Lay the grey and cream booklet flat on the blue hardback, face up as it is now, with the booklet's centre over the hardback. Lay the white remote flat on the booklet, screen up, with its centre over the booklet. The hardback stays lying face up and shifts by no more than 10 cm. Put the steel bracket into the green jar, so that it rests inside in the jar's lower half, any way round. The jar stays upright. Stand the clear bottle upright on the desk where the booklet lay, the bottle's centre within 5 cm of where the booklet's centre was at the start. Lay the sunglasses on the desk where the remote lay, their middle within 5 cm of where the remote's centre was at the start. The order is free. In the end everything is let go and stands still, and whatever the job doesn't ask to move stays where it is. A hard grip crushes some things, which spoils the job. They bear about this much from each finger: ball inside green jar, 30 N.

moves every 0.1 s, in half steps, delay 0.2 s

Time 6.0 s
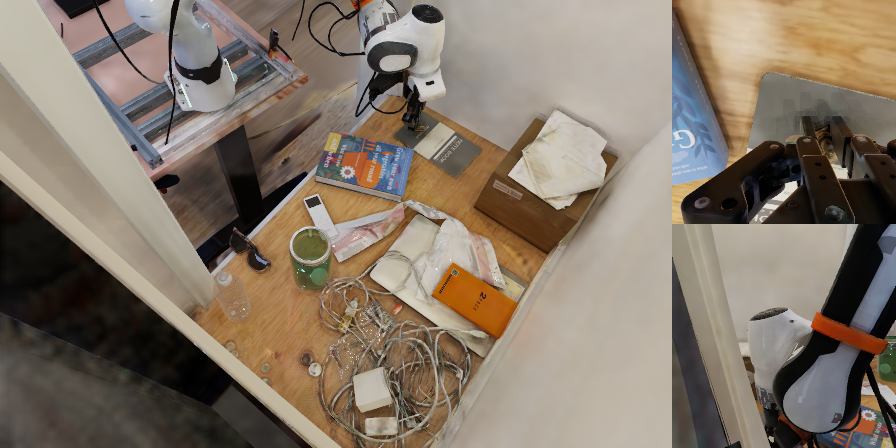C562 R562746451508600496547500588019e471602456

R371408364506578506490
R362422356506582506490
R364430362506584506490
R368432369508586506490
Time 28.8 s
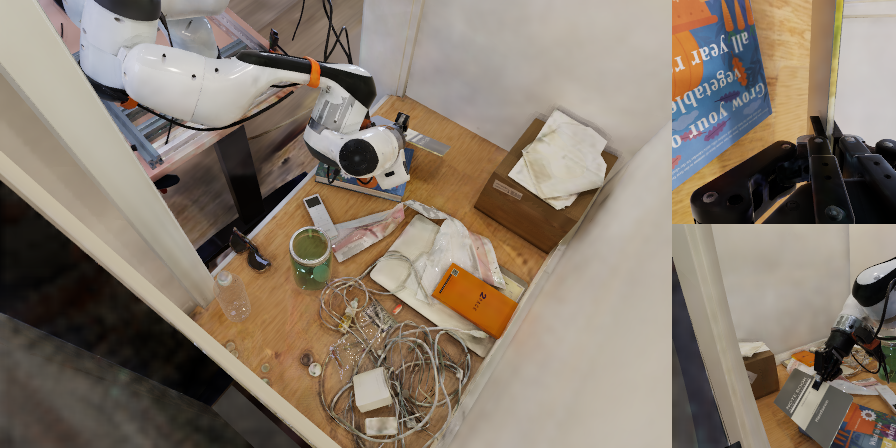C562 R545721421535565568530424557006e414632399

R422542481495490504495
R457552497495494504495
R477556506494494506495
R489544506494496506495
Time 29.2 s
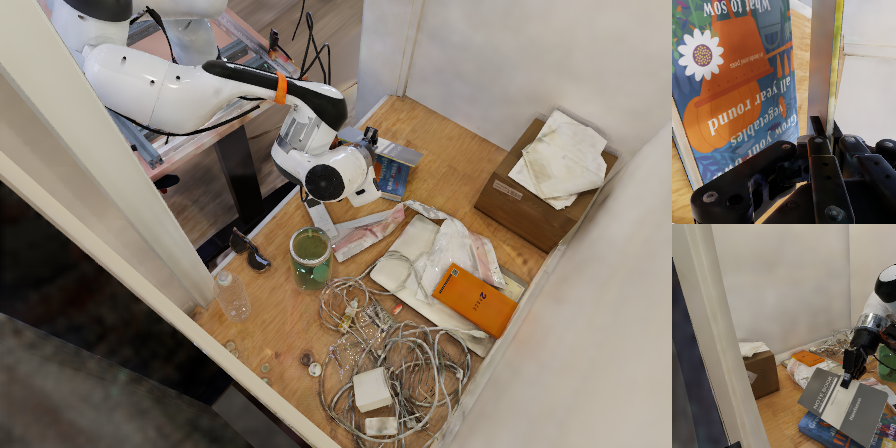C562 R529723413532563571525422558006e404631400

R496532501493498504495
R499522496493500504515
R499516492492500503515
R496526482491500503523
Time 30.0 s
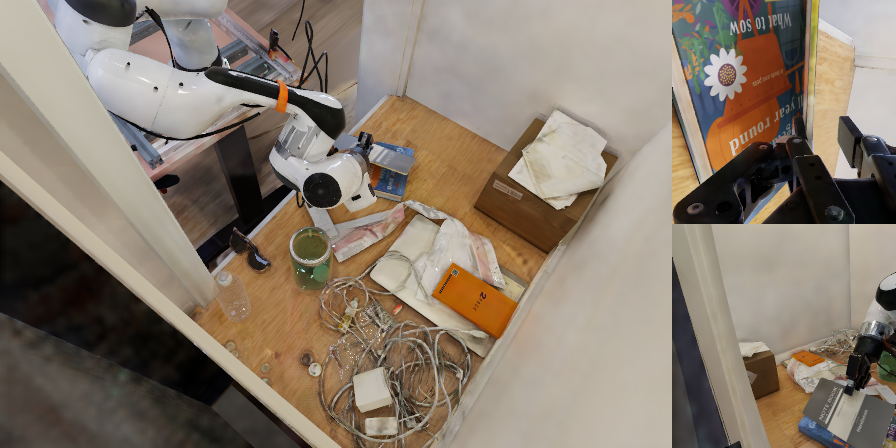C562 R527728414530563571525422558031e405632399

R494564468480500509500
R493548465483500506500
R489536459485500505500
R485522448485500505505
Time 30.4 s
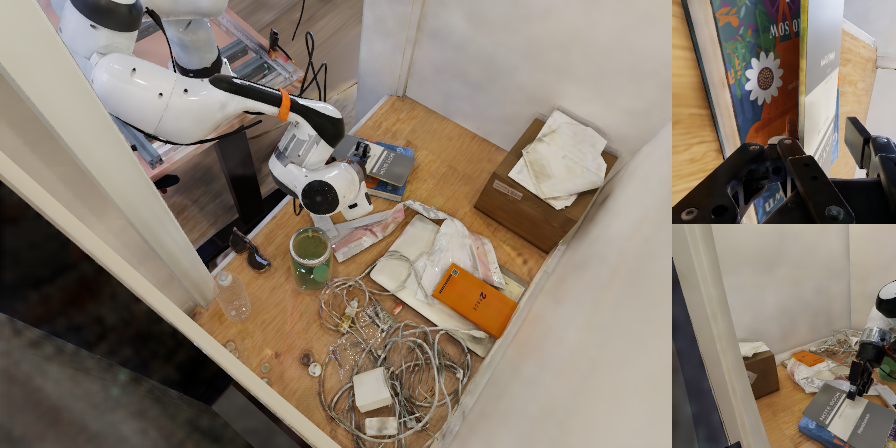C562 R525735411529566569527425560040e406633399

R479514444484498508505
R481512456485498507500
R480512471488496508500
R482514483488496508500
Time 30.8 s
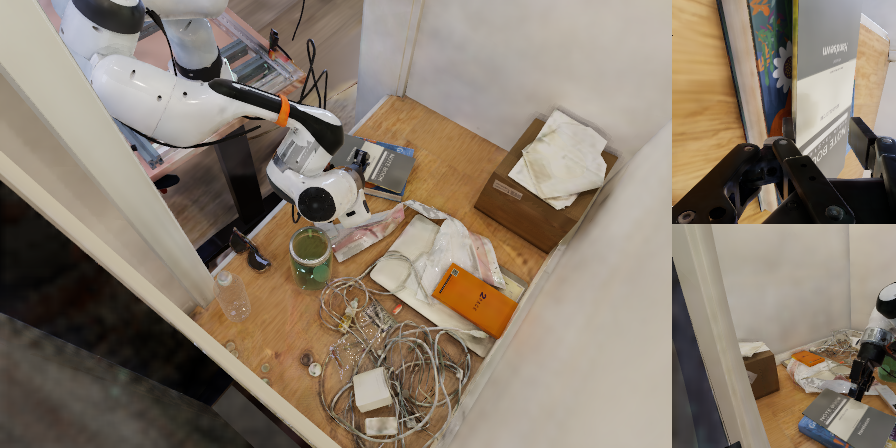C562 R525736405531567567527426562045e407633399

R482516489490496508500
R482516489490496508500
R482516489490496508500
R485514492490496508500
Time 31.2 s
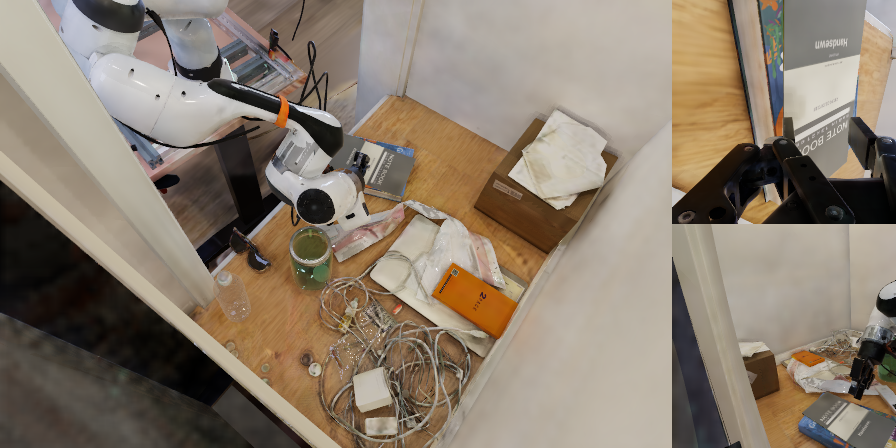C562 R524736404531568566527427563045e407633399

R490510495494498506500
R494506500496498506500
R499502503
hold
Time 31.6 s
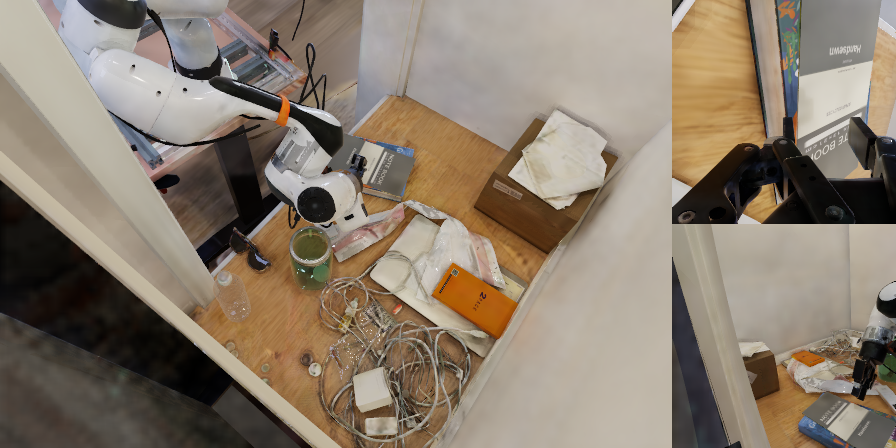C562 R522738402528571564528430566045e408631399

hold
hold
hold
hold
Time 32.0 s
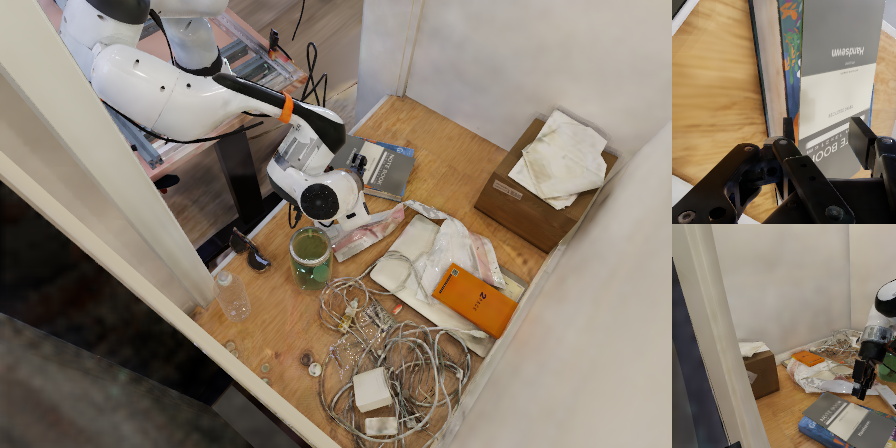C562 R522738402526573564528431567045e409630400

hold
hold
hold
hold
hold
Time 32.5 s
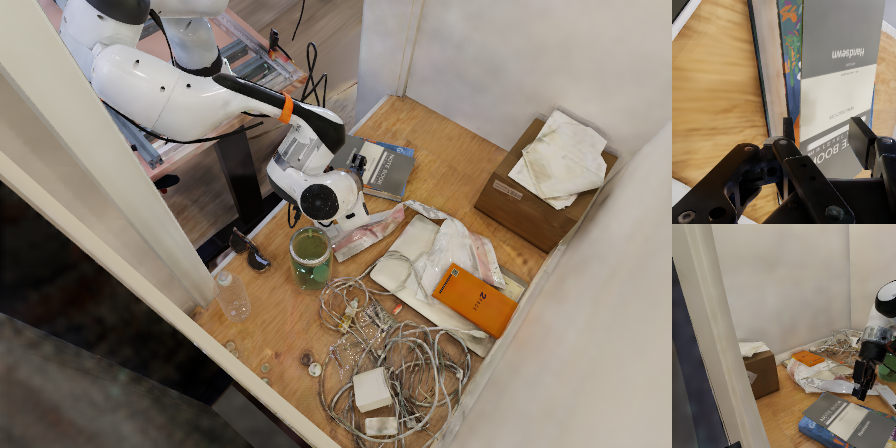C562 R522738402526573564529431567045e409630400

R494464487497504499500
R485428473494508500500
R458432457477528512506
R432450449459544524506
R413484449448556534509
R403508456441560545505
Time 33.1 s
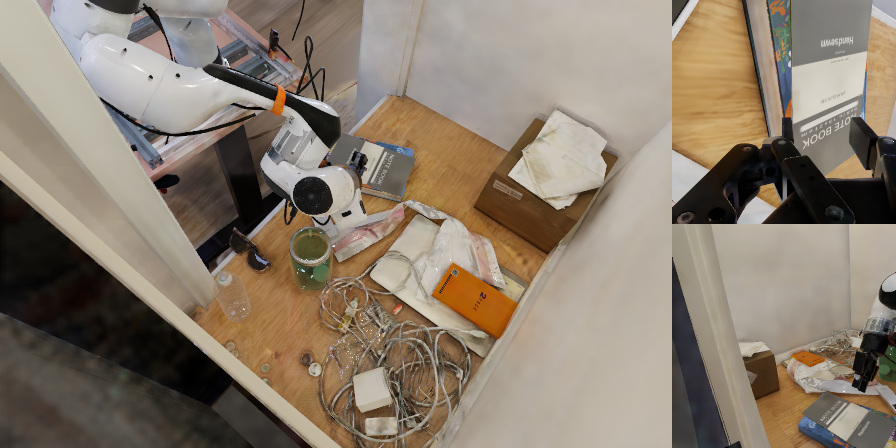C562 R520731396531577556538436567051e406622404

R400520459444562552509
R401524455445562556505
R409524448447558557508
R420520442451554554500
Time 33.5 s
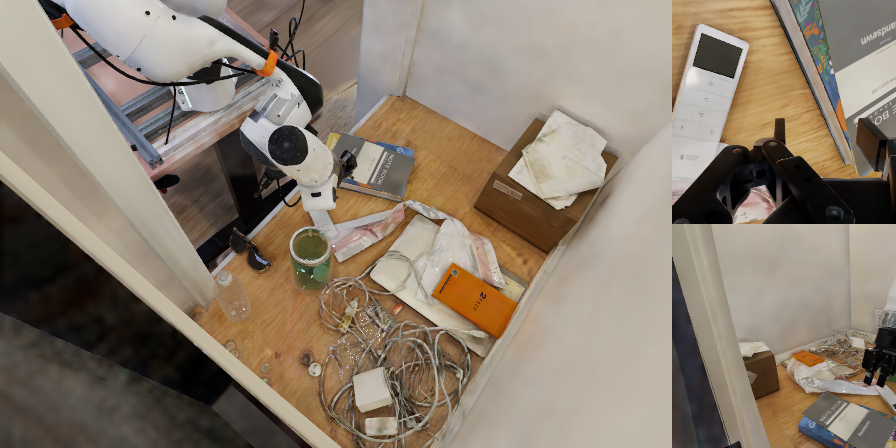C562 R508734391525593528570463561060e410604417

R441534450459544543500
R460552461468536532500
R479558475482522516500
R494562487492512507500
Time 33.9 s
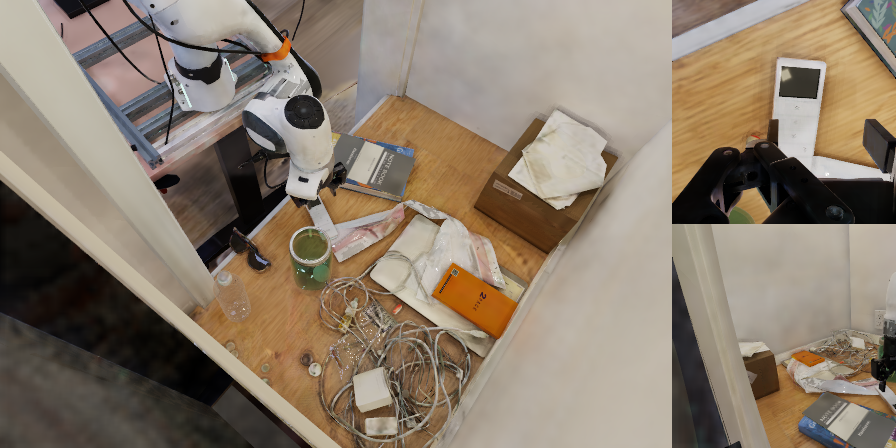C562 R497740384503600504589496546065e424595426

R504544492
R510530492
R516518492
R518512492
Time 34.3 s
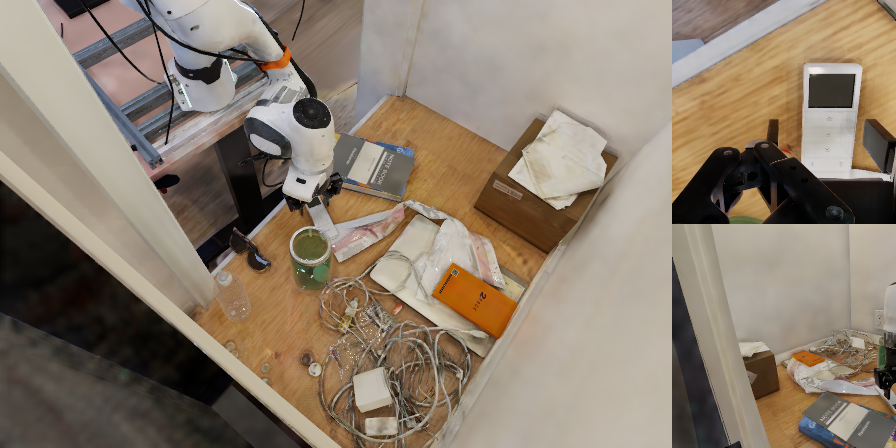C562 R493746383498600500591501541065e429596426

R519510494
R519510494
R516510497
R511510496
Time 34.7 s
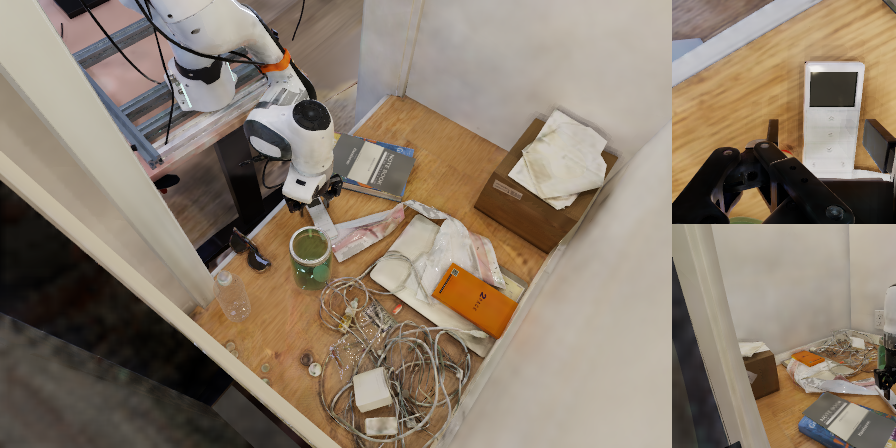C562 R494747383499600500591501540065e429596425

R506506498
hold
hold
hold
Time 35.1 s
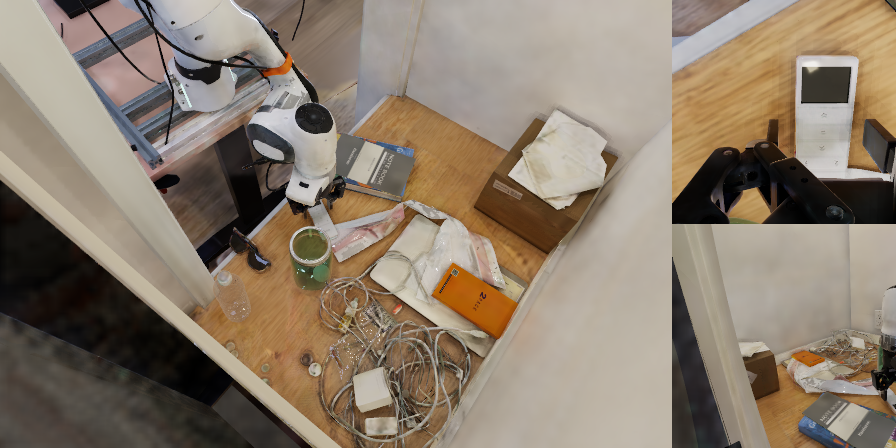C562 R496748382500600500591500541065e430598424

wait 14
R497500503
R497500503
R497512505
R500524506
R499528504
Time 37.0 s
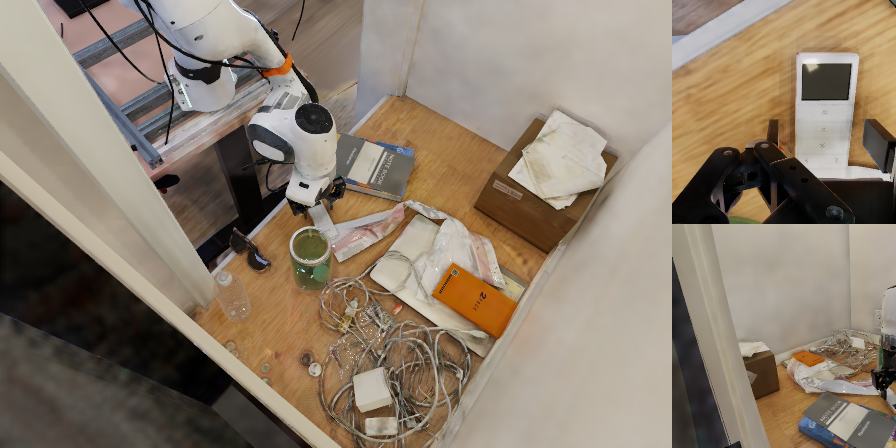C562 R496748382500600500591500541065e430598424

R503532501
R506528500
R506524500
R508520497
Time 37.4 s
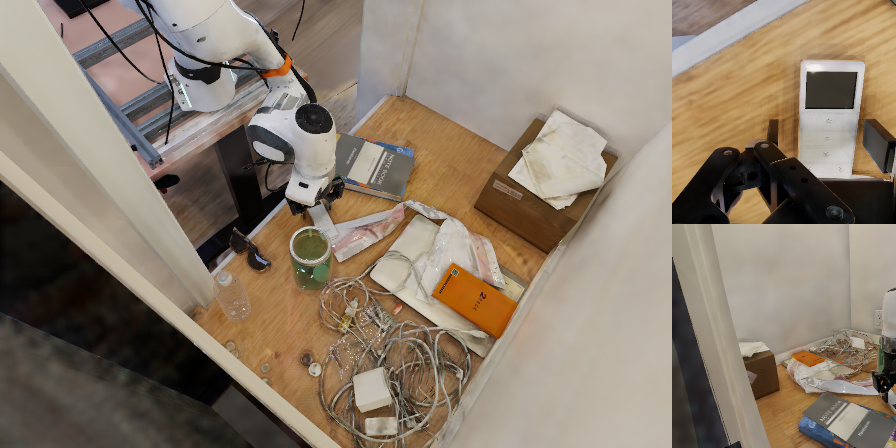C562 R495750383499600500591501542065e430598423

R508518497
R509516497
R509516497
R507514496501502497460
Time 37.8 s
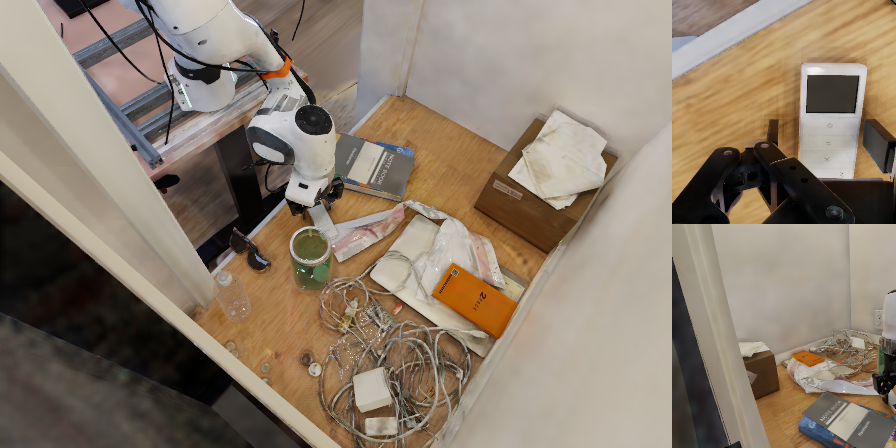C562 R495751383499600500591501541065e431599423

R506510494501502497460
R506506492500502500460
R504502494500500500460
R503500497500500500460
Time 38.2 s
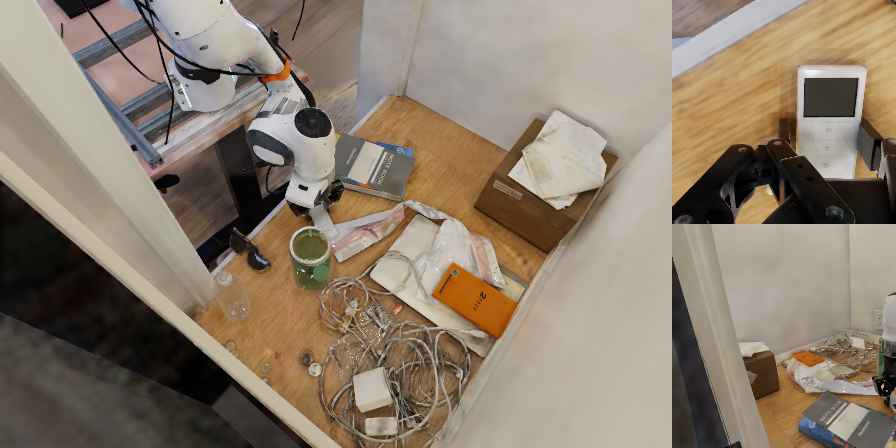C562 R495753383500600500591500541048e431600422

R500500500500500500460
R498500501501500502460
hold
hold
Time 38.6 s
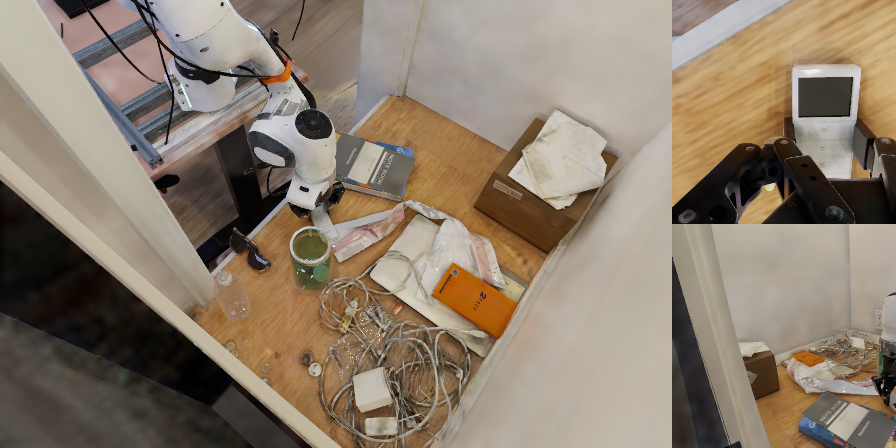C562 R496753382500600500591500540044e431600422

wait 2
R498470501
R498442501
R517410526501486502490
R531386551500470500490
R557402595499444503490
R569430633497424503490
R579460657497412505490
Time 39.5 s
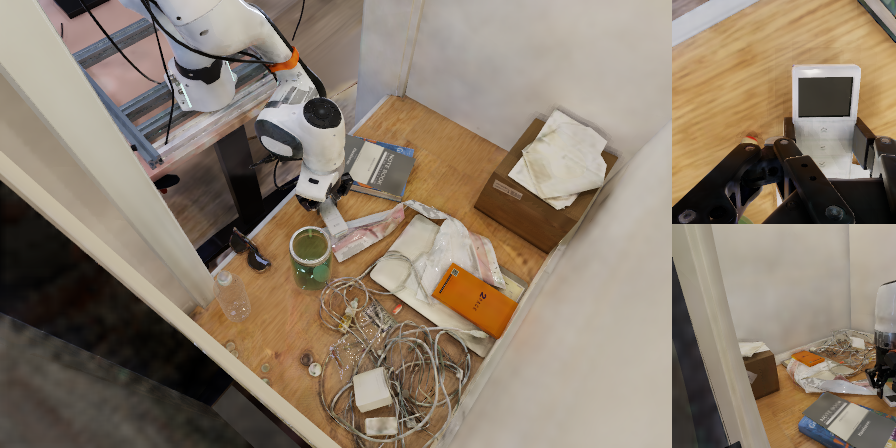C562 R503744385502600501588498548044e431597425

R584478664499408504490
R576494641497416505490
R566506617497424503490
R537522568499448503490
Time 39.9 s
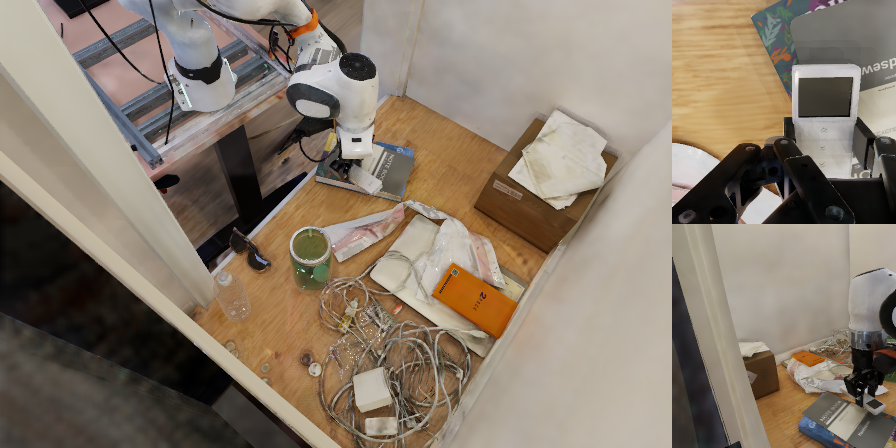C562 R519738408501600501561499580044e436593432

R514534531501470502490
R502534499501484502490
R498532486500492500490
R501518489
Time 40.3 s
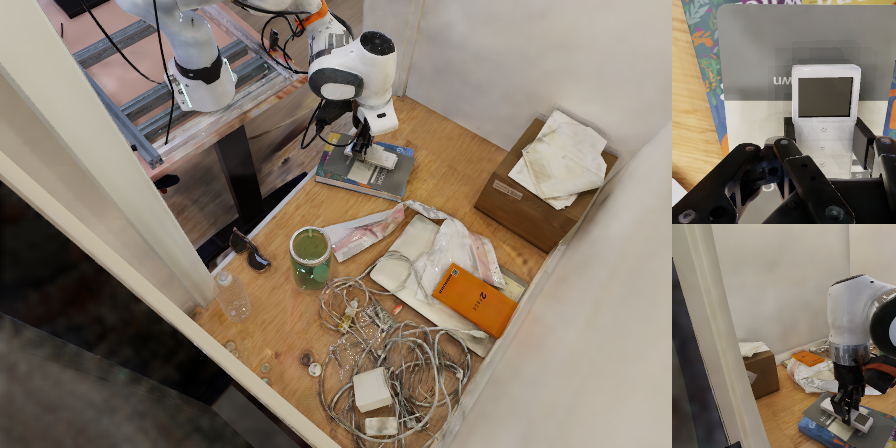C562 R525740421500600500539501592044e442595433

R504508494
R508498497
R506498498
R506498498
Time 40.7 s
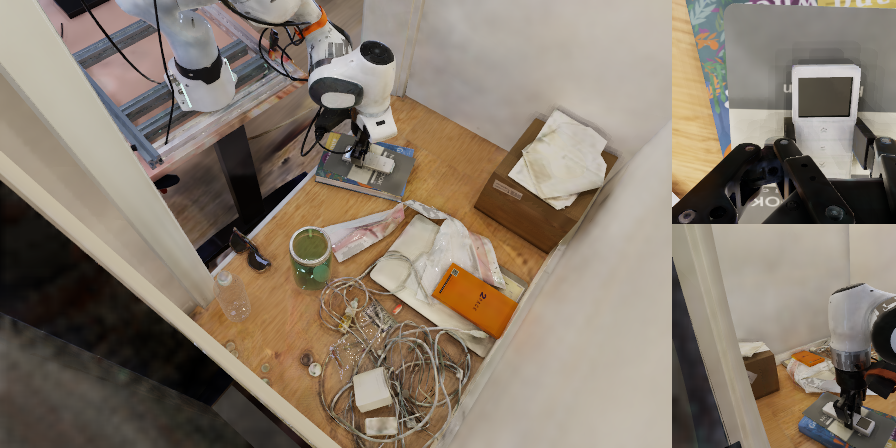C562 R525744420499600500537501593044e443597431

R506498498
R506498498
R504498499
hold
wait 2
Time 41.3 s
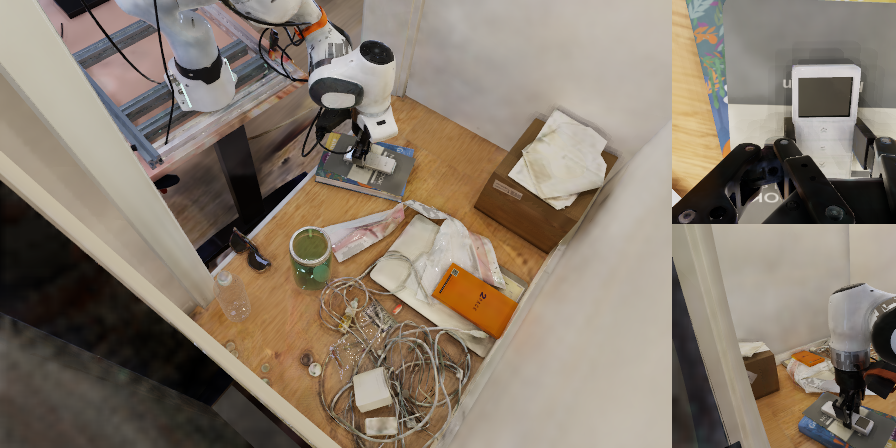C562 R525744420500600500537501593044e443597431

hold
hold
R496498501501500502520
R496496499501500502520
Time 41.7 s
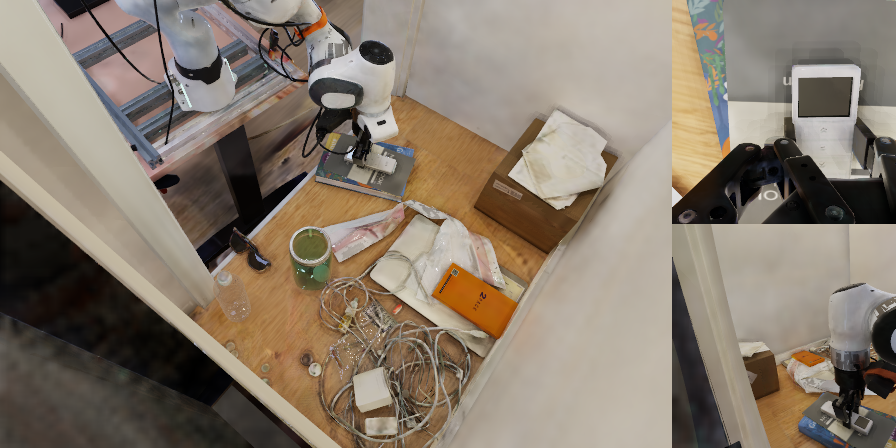C562 R526744420500600500536500593044e443597431

R496494499501500502520
R496492499501500502513
R495456497
R492422496
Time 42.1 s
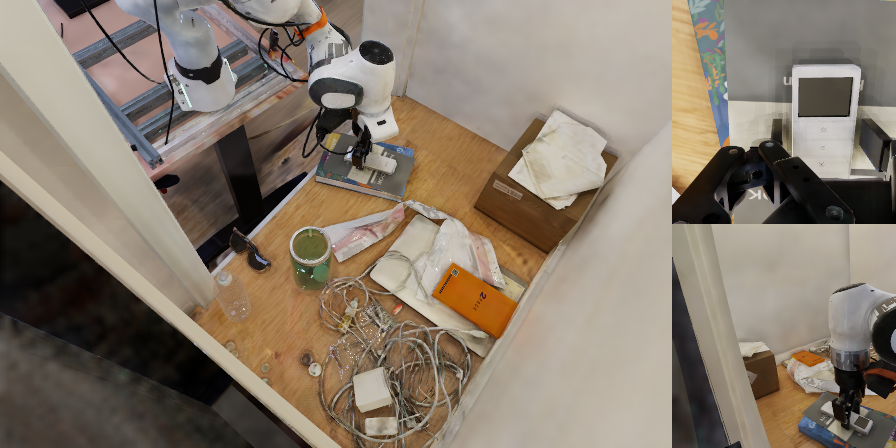C562 R526744420500600500536500593062e443597431

R456406458
R410404420498500507500
R369416390500498513500
R346426378501498515500
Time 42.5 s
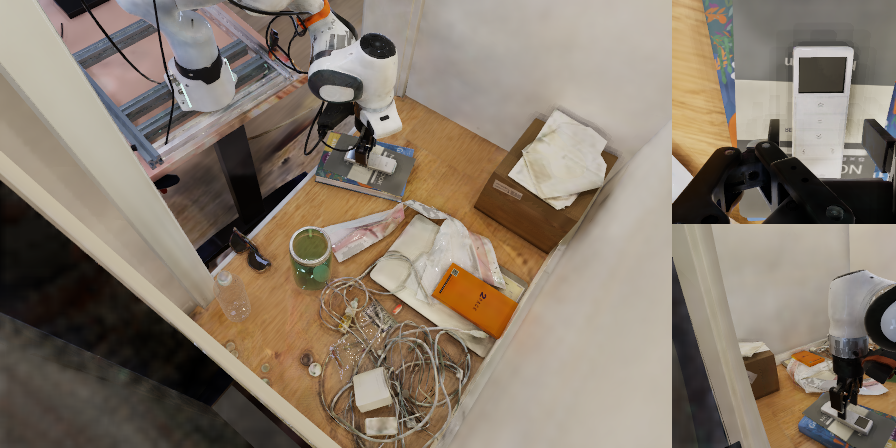C562 R527736417503600501535498594064e439593434

R345430381502496518500
R351428387504494518500
R361424392504492520500
R369418391504492520500
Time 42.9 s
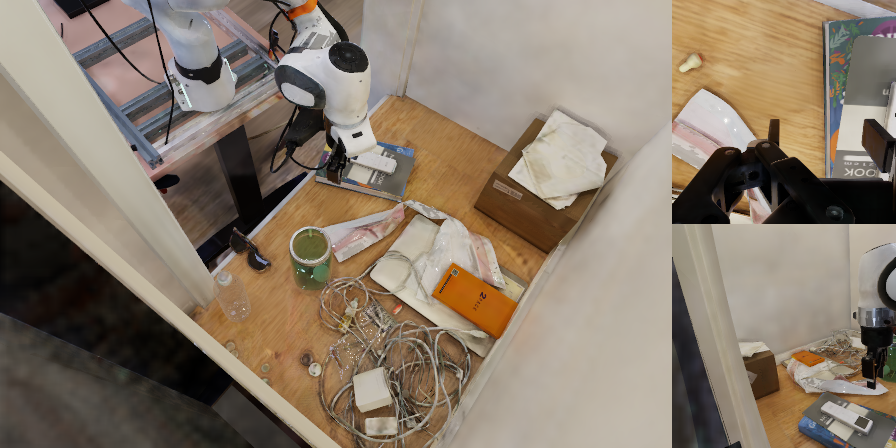C562 R508725395498600501533500594064e430587441

R378418386508490523500
R383420381510490524500
R389428374513488525500
R392436365511484528500
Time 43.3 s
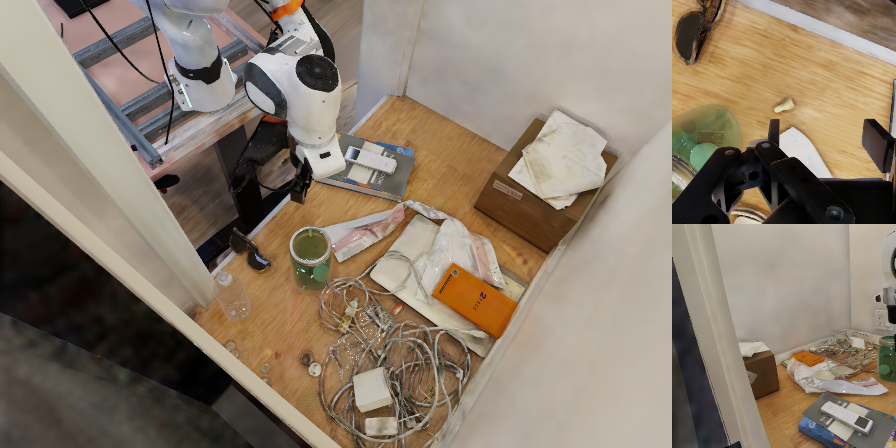C562 R487715376488599501529502596064e426584446

R400450356513482532500
R407462352515480533500
R415472345516480537500
R420478341517480539500
